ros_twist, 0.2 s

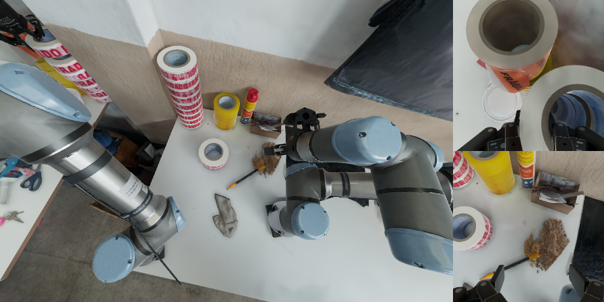R 249 -247 270, 34 0 -94, 0 -100 0, 87. L 776 622 327, 27 20 -94, 58 -82 0, 37. Camera 77 7 751, 37 -12 -92, -15 -99 7

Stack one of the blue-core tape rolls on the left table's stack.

right_twist: {linear: {x: 0.000, y: 0.000, z: 0.000}, angular: {x: 0.00, y: 0.00, z: 0.00}}
right_gripper: {position: 0.087}
left_twist: {linear: {x: 0.001, y: 0.004, z: -0.046}, angular: {x: 0.00, y: 0.00, z: 0.00}}
left_gripper: {position: 0.000}
